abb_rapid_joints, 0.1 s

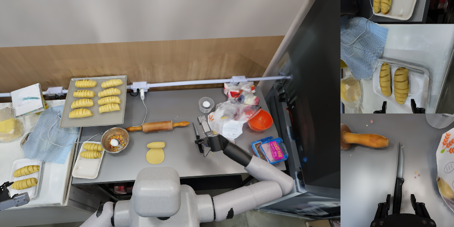R joints 87 77 -84 -127 143 45 -63, 402 -234 46, 45 9 -89, 19 -98 0, 44. L joints 81 51 -105 -75 -8 -43 -80, 147 726 150, 61 12 -78, -77 -16 -62, 55. Camera -97 -18 1144, 54 -3 -84, -6 -100 0
T_ROB_R: MoveAbsJ [86.6,76.9,-84.2,-126.6,142.8,45.4,-63.3], vmax, fine, tool0;
T_ROB_R: g_MoveTo 44.3;
T_ROB_L: MoveAbsJ [80.7,50.9,-104.5,-75.5,-8.0,-42.7,-79.6], vmax, fine, tool0;
T_ROB_L: g_MoveTo 55.1;

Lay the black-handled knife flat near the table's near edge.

T_ROB_R: MoveAbsJ [84.3,72.6,-86.6,-125.0,143.0,37.9,-67.4], vmax, fine, tool0;
T_ROB_R: g_MoveTo 44.5;
T_ROB_L: g_MoveTo 55.0;
